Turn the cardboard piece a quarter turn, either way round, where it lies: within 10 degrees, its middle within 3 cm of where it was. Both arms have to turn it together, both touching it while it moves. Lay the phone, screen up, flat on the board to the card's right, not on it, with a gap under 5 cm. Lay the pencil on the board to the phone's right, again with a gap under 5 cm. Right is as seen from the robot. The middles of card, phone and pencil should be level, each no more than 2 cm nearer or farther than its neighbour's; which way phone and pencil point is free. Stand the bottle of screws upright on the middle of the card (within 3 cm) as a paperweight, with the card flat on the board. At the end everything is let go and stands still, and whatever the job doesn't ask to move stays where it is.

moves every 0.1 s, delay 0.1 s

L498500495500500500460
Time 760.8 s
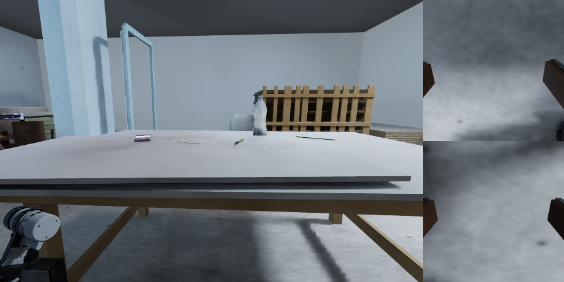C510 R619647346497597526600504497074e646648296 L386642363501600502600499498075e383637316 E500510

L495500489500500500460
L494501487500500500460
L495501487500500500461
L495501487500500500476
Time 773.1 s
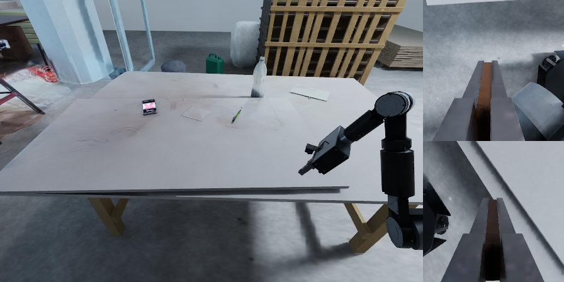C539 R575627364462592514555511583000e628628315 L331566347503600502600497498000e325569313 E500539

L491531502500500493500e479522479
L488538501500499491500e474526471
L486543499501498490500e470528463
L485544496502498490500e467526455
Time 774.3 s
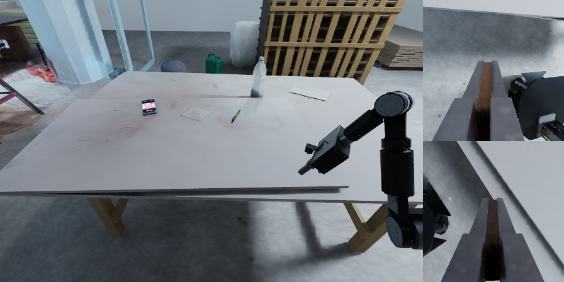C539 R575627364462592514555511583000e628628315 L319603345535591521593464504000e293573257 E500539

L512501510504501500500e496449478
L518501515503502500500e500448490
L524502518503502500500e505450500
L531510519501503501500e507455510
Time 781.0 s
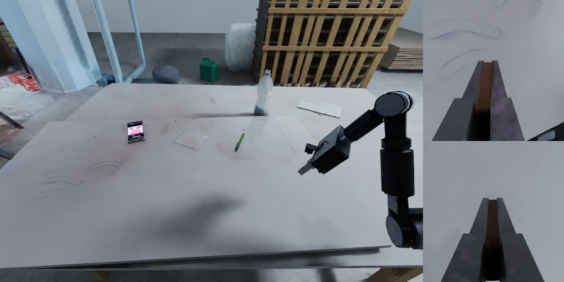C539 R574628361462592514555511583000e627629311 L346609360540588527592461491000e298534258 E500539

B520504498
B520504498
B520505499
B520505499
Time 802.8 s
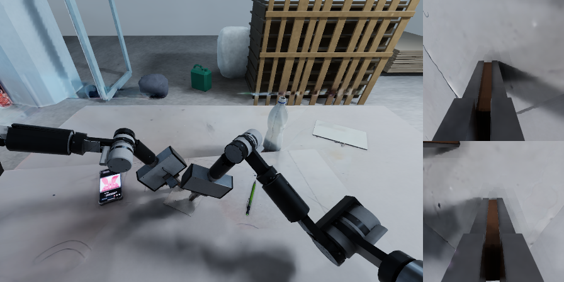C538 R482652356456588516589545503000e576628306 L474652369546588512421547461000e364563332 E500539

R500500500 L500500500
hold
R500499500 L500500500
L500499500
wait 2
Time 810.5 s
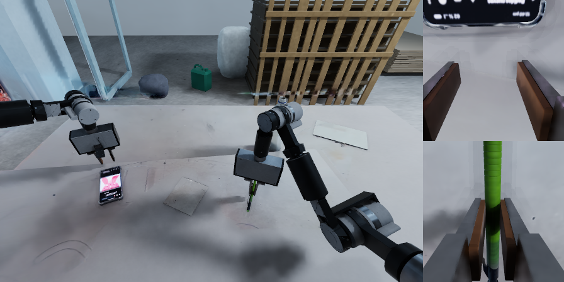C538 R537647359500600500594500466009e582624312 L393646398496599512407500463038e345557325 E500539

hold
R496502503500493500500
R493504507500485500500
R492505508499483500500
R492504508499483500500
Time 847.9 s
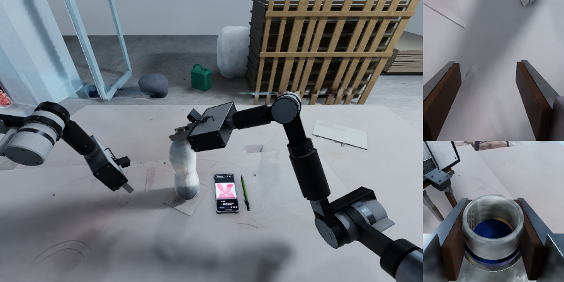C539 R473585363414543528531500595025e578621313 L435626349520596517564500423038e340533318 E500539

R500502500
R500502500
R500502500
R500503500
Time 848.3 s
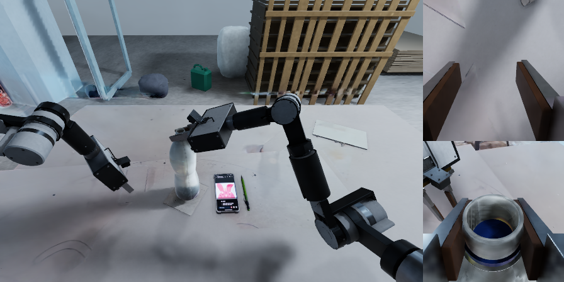C539 R473586363414543528531500595025e578621312 L435626349520596517564500423038e340533318 E500539

R500503500
hold
R500502500
R500502500
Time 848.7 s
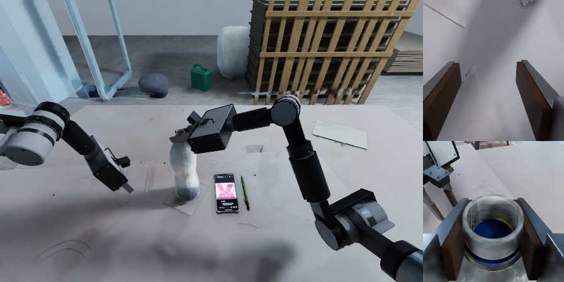C539 R473587363414543528531500595025e579622312 L435626349520596517564500423038e340533318 E500539

R500503500
R500502500
R500502500
R500502500
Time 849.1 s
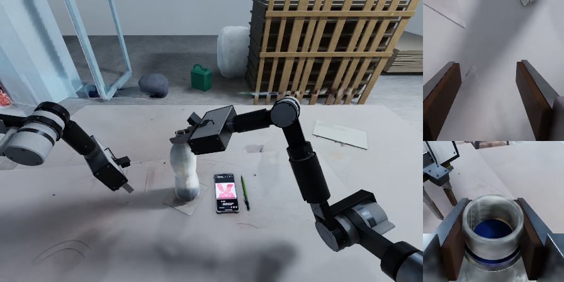C539 R473588363414543528531500595025e579623312 L435626349520596517564500423038e340533318 E500539

R500503500
R500502500
R500502500
R500503500
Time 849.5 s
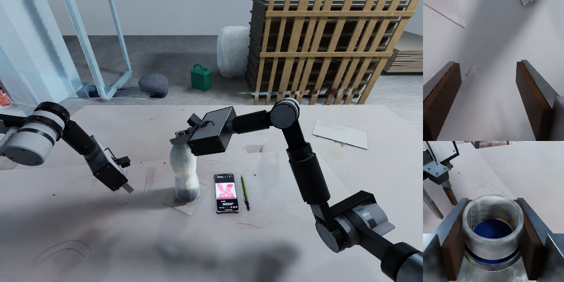C539 R473588363414543528531500595025e579623311 L435626349520596517564500423038e340533318 E500539

R500503500
hold
R500502500
R500503500e505501501
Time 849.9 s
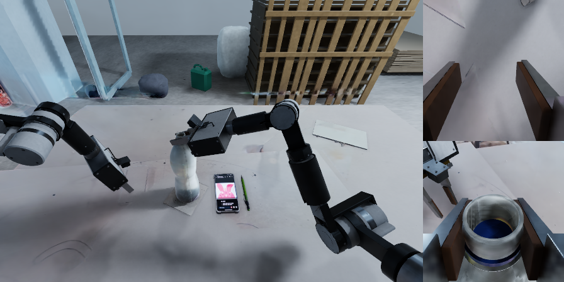C539 R473589363414543528531500595025e579624311 L435626349520596517564500423038e340533318 E500539

R500503500e506501501
R500500500
hold
hold
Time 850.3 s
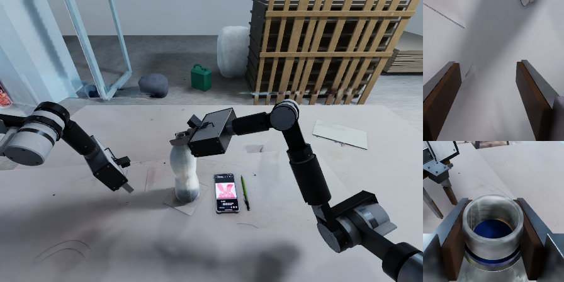C539 R473589363414542528531500595025e580624312 L435626349520596517564500423037e340533318 E500539

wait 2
R500500500500500500538
R500500500500500500538
R500500500500500500525
hold
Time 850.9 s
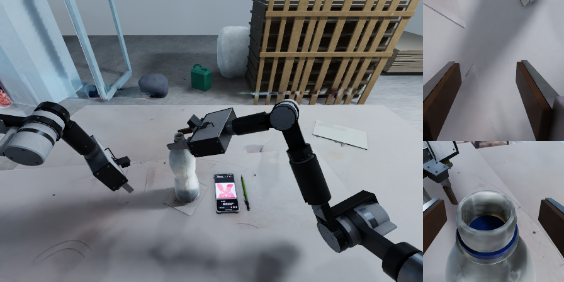C539 R473589363414543528531500595062e581623312 L435626349520596517564500423037e340533318 E500539

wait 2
R517488495
R534476489
R541470488
R543469487
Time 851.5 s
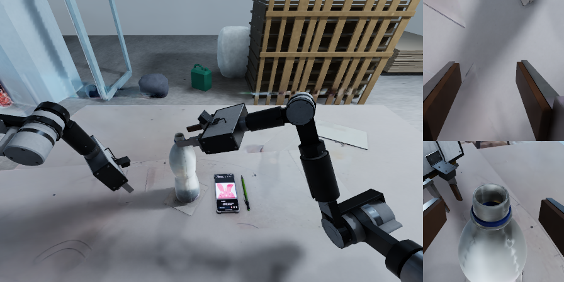C539 R485581359414543528531501595062e584622314 L435626349520596517564500423037e340533318 E500539

R525482494
R506495500e499500499
Re496502497
hold
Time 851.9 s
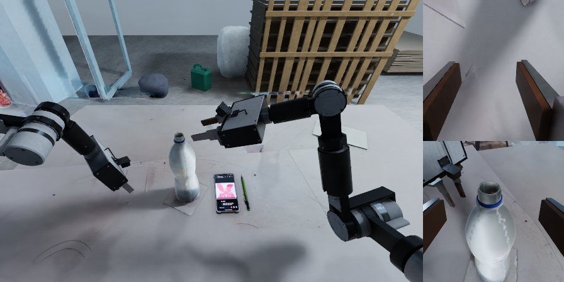C539 R491577357414543528531500595062e587620316 L435626349520596517564500423037e340533318 E500539

hold
hold
hold
hold
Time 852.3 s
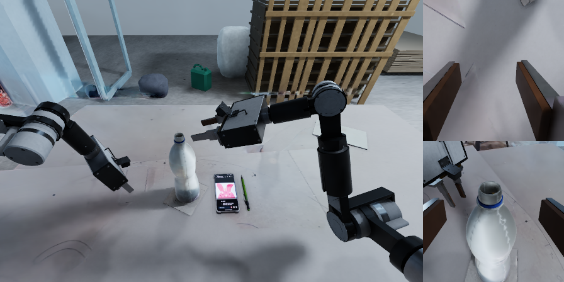C539 R491577357414543528531500595062e587620316 L435626349520596517564500423037e340533318 E500539

hold
hold
hold
hold
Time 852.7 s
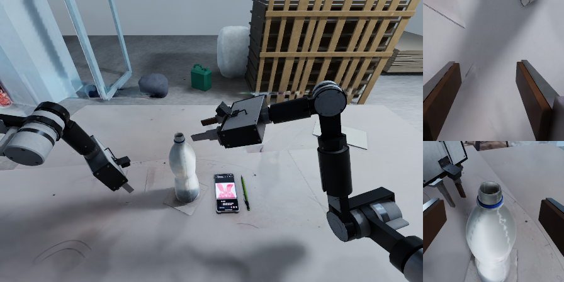C539 R491577357414543528531500595062e587620316 L435626349520596517564500423037e340533318 E500539

hold
hold
hold
hold
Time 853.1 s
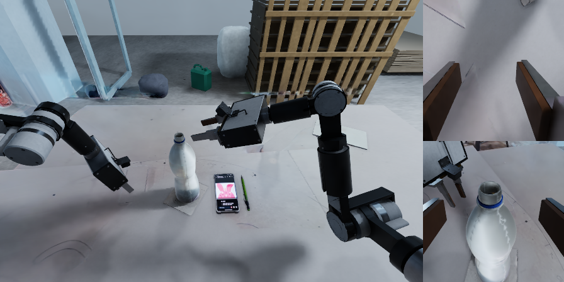C539 R491577357414543528531500595062e587620316 L435626349520596517564500423037e340533318 E500539

done
